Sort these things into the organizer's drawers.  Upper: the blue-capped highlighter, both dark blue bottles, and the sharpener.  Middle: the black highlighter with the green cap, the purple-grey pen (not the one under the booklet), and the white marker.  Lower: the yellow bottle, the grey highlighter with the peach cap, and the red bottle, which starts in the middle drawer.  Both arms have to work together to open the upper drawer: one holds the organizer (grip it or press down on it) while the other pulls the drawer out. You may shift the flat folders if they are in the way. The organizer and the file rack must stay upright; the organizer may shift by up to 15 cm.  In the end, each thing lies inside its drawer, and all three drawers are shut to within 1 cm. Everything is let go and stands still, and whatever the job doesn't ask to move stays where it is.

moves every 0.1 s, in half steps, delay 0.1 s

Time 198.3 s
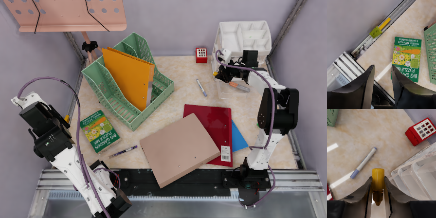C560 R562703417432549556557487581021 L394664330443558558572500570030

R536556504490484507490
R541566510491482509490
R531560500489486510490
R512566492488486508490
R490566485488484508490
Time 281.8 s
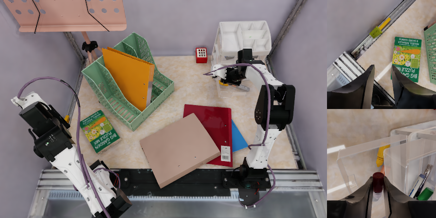C560 R577716413468585541517463591020 L394664330443558558572500570030

R494458555514500502490
R492458558514500502490
R494460557515500503490
R495460552515500503490
R494460550514500502490
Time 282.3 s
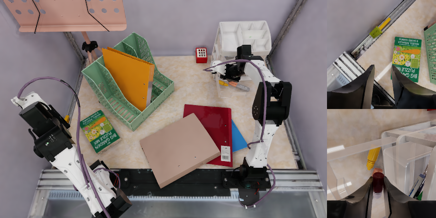C560 R578715419468585541517463591020 L394664330443558558572500570030

R492460549514500502490
R492460549514500502490
R493460544514500502490
R494460537514500502490
R494460532514500502490
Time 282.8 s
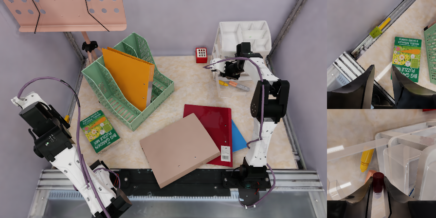C560 R578715422467585541517463591020 L394664330443558558572500570030

R495460530514500502490
R493460530514500502490
R493460530514500502490
R495464530514500502490
R496474522513500503490
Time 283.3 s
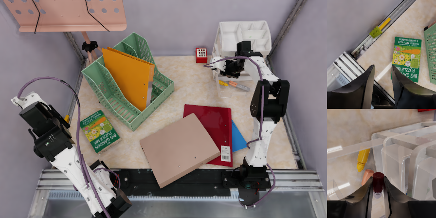C560 R578713424468584543518461590020 L394664330443558558572500570030

R496486513508500503490
R496490509505500502490
R496492506
R497494504
R497494504
